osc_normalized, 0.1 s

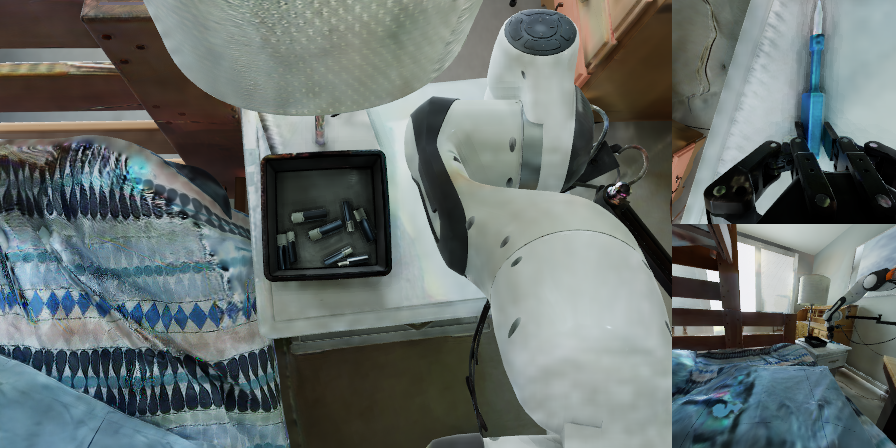R 533 -418 87, -21 0 -98, 7 100 -2, 22. Camera 421 -84 1034, 19 -10 -98, -51 -86 -1

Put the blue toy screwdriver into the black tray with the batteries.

[-0.019, 0.058, 0.024, -0.004, -0.032, 0.107, 1.00]
